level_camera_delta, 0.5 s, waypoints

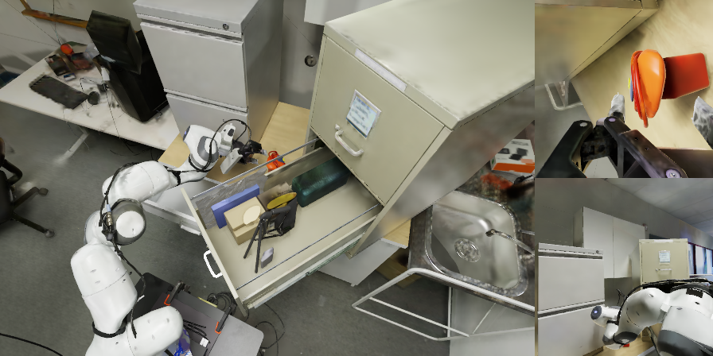R -26 967 760, 82 56 10, -57 82 -2, 70. Camera 1113, 0 83 56, 100 0 0

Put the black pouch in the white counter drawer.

R495489490499499500501
